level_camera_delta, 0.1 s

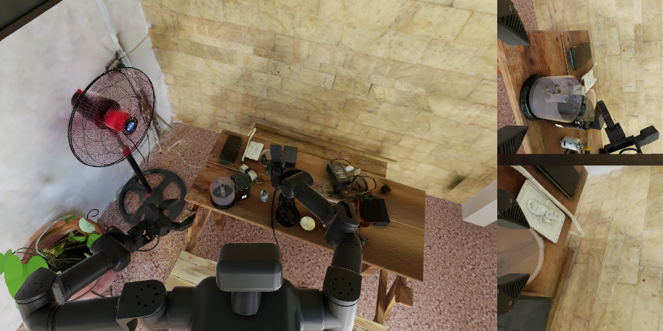R 124 1171 834, -8 57 82, 100 1 10, 58. L -247 1105 521, 58 42 70, 77 0 -64, 99. Camera 1244, 1 83 55, 100 -1 0

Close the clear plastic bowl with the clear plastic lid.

R501507503500500500501 L500500500500500500499
